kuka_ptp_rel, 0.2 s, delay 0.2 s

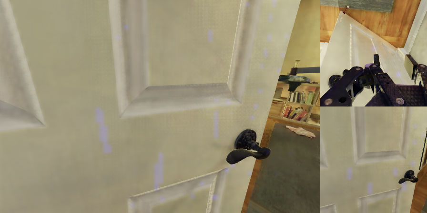R joints 16 -38 10 -163 18 139 5, 337 178 246, 17 19 -97, -15 98 17, 43. Camera 470 448 314, 64 -70 -31, -74 -67 0

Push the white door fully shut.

PTP_REL {A1 -3.27, A2 2.46, A3 2.70, A4 -1.30, A5 0.75, A6 9.40, A7 4.22}
GRIP(0.2)
